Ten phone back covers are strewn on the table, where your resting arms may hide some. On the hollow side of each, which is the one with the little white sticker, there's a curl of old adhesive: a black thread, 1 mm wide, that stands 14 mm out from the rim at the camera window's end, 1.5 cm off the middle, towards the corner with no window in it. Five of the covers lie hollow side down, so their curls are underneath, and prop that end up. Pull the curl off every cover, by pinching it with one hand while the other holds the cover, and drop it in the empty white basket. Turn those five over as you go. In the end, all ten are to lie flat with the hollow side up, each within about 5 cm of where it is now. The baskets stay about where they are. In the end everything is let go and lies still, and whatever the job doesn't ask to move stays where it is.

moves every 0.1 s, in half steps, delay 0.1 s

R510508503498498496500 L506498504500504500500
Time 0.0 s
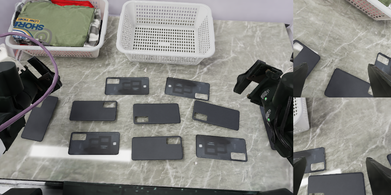C563 R578628330518536591593523473086 L421637335488551585585461535086

R522518506496496494500 L513496507500506502500
R551540511493490486500 L527492516500514502500
R577562513490484477500 L538486525498520504500
R601576505492474468500 L557476538500532506500
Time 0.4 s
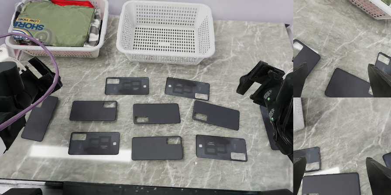C563 R583632330518540590594521472086 L422639336489552584585462535086

R608576501495462462500 L569460547505538508500
R609562489503454458500 L576454551507542510500
R603548481511450455500 L579456549507544510500
R580536472517448455500 L581460547507546510500
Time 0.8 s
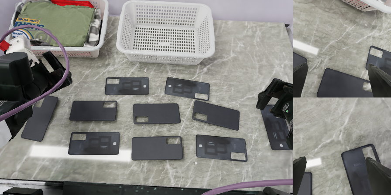C563 R604648326518547586597508476086 L430637341500554584591465523086

R564528472519450457500 L583460544507546510500
R533528480514454469500 L579462539509542509500
R515530489511462479500 L577464535509540509500
R496532498505470490500 L560468526509532507500
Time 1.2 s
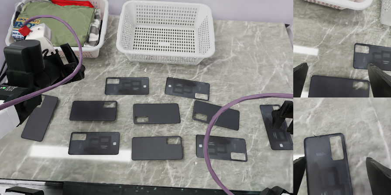C563 R616658318511545589599497490086 L441635347513554583595469505086

R486536499500478498500 L546470523508524505500
R486526501500484500500 L529472516508516501500
R492514503500490500500 L521472515508512501500
R496504502502492498500 L519472513508510499500
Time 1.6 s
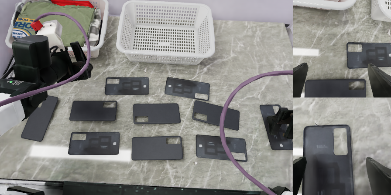C563 R614664318502547588600499499086 L446635348519555582596471497086

R498498502504494496500 L517472513508508499500
R500496504504494496500 L517472513508508499500
R500496502504496496500 L517472513508508499500
R500496502504496496500 L515474511506506500500
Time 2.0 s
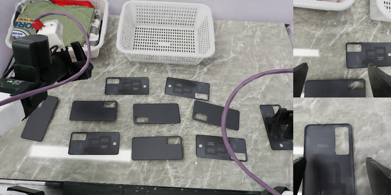C563 R614665318501547588600499500086 L446634349521554582596471495086

R500496502504496496500 L511484507504504500500
L504494504
hold
hold
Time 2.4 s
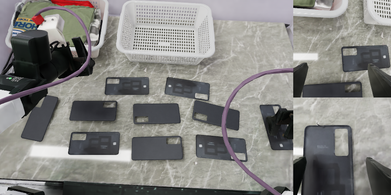C563 R614664318500546589600497501086 L448631350523552583595471492086

hold
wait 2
R496504500
R492508501498500502500
R488512499496500504500
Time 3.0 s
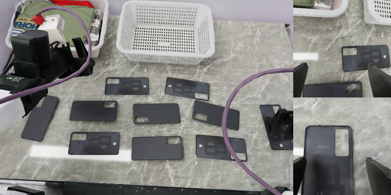C563 R614664318500546589600497502086 L448631350523552582595471492086

R488512499496500504500
R490510501
R490508501496500504500
R490508503
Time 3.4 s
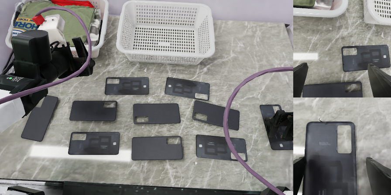C563 R613666317499547588600498502086 L448631350523552582595471492086

R490504503
R490504503
R492504503
R492502503
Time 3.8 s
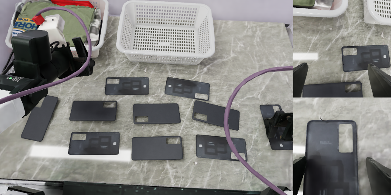C563 R613667317499547588600498502086 L448631350523552582595471492086

R494502504
R494502504
R496502502
hold
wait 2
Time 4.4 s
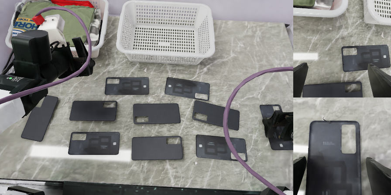C563 R612667317498548588600499503086 L448631350523552582595471492086

hold
hold
hold
R498502500498500502500
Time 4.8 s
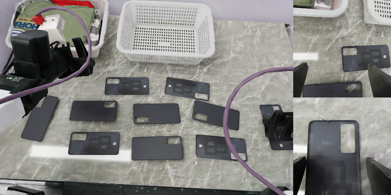C563 R612667317499548588600499502086 L448631350523552582595471492086

R498504500
R496510498496500504500
R496514496494500504500
R496516496494500504500
R498514496496500504500
R498510498
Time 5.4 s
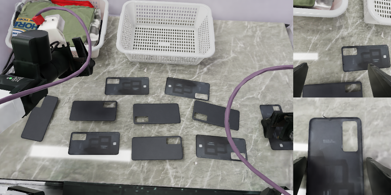C563 R611669317498549587600501502086 L448631350523552582595471492086

R498508496
R498508494
R496508494
R496508494
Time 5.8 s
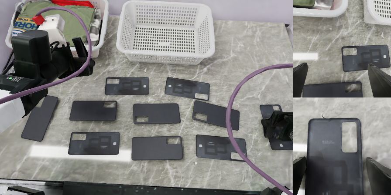C563 R612669317498549587600501502086 L448631350523552582595471492086

R496508494
R496508494
R496508494
R496506494
R496506494
R498506494
R496506494
R496506494
R496506496
R496506496 L512498503500506502500
R496506496 L522496506500512502500
R496506496496500502477 L555490516502526506460
R496506496496500502477 L588482526507540508460
R498504498498500502483 L626474531511556509460
R500500498498500502489 L648472530513566511476
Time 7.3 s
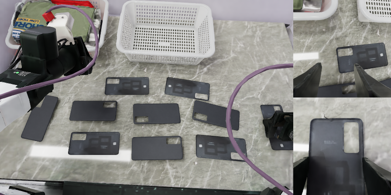C563 R612669317498549587600501502076 L455631352529553580595473483045

R502488502502500498489 L660474525517572511481
R504474506508500493489 L666476519519574511491
R509448511515500485490 L667482507519576511500
R513424517523500478490 L668480501523576508500
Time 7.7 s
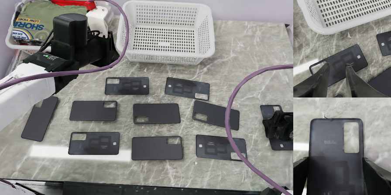C563 R611669317497550587600502502076 L478629357551551569586479452024

R502400536530490472490 L668484489522574506500
R494386553536482467490 L667488479524574506500
R455394569532462472490 L666492467524574504500
R424400585528446476490 L666494461526574502500
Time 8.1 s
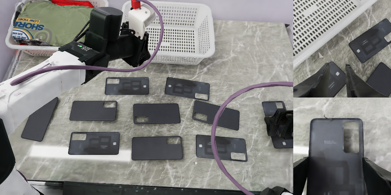C563 R609662318496546589600498506076 L503629357570549553565488425024

R394404589527432480490 L663498451526574500500
R375412585525426484490 L661500443526572498500
R360430564519422489490 L656504433526572496500
R351446548516422493490 L653506423528570496500
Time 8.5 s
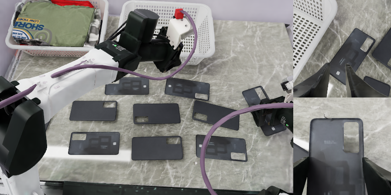C563 R591655328469543585593496536076 L527630352583545532537497407024

R364456531514430495490 L633512425524564494500
R377462520514436497490 L617518428520558495500
R415462518516454497490 L582528444514544497500
R441460520520466495490 L556532462508532499500
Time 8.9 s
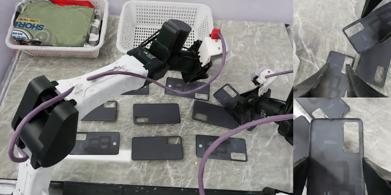C563 R570655329441546567576502565076 L548634342590543511509506401024

R470458526524480494490 L530532474504522500500
R486456531528486494490 L519524485502514500500
R494454534528490494490 L513512487500512498500
R496452536530492494490 L513502487500510498500
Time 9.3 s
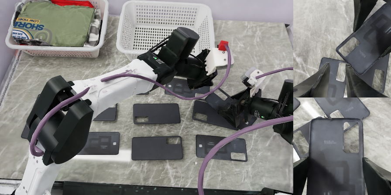C563 R564656327435547560570505571076 L552640339590544505502508400024

R498452536530492494490 L513498487500510496500
R499450538530492494490 L513496489502508496500
R498452536528494494490 L511496489502508496500
R498458532526496494490 L511496489502508496500
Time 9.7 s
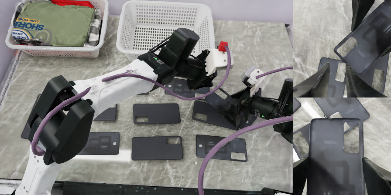C563 R564654329435546560569503573076 L552640339590544504501507400024

R500470524520496497490 L511496489502508498500
R501480516514498497490 L512496493502506498500
R503486510510500497490 L508494495
R504490506 L504496498
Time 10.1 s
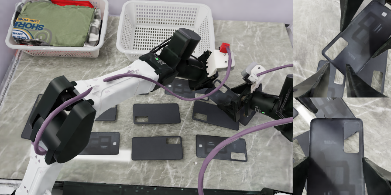C563 R564651332434542562567496574076 L553640338590543501498508400024

R502496502
hold
R502506498
R502506498
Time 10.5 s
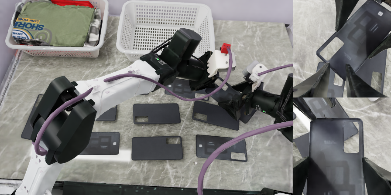C563 R564649332434540563567493574076 L554640338590543501497508400024

R502506498
R502506498
R502506498
R502506498
R502506498
R502506498
R502506498 L496506504
R502506498 L496508506
R502506498 L497516508502498498500
R500504498 L495524510
R500504498 L495528512
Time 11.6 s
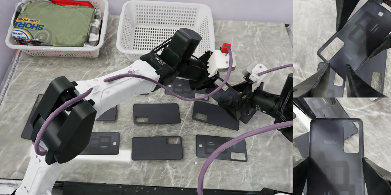C563 R564649332434541564567493574076 L554639338590543501497509400024

L491534511
L489542509
L488546505
L490544505
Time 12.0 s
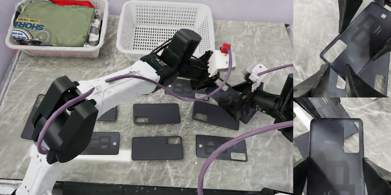C563 R564649332435541564567493574076 L555640339591541502497510401024

L490542505
L488538505
L488534503
L488530503
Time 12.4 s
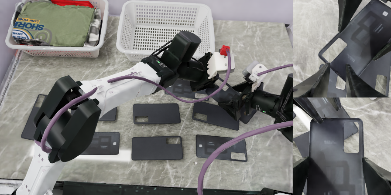C563 R564649332435541564567493574076 L555642339591541502497510401024

L488528503
L488528503
L490526501
L492516503
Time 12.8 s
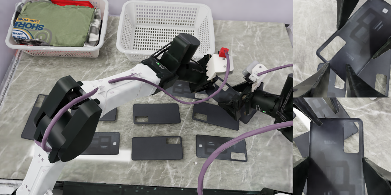C563 R564649332435541564567493574076 L554644338591542501497509400024

L494504504
L498496504
L498494502
L500496498
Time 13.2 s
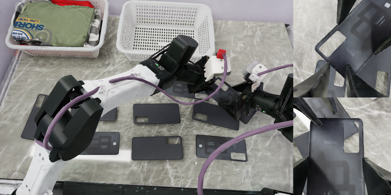C563 R564649332435541563567493574076 L553646339591542502497509400024

L502496498
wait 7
L500498498502500500476
L500498498502500500476
L500498500502500500485
